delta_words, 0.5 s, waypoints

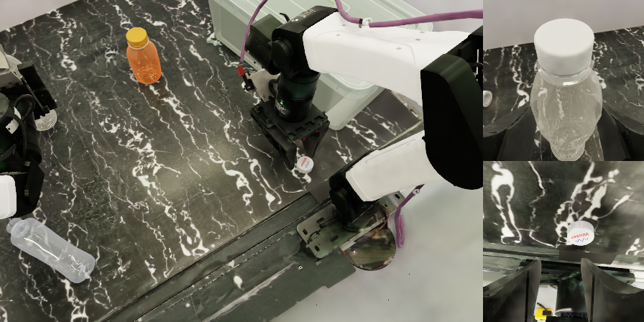R 98 648 357, -5 100 -7, 80 8 59, 43. L -396 571 458, -37 2 93, 93 2 37, 56. Camera 705, 0 88 47, 100 0 0

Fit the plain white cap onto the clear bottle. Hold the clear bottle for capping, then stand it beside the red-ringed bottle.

R right 16 down 10 away 6 tipaway 4 ccw 2 tipright 3 open 1 L down 3 away 4 tipaway 2 close 10
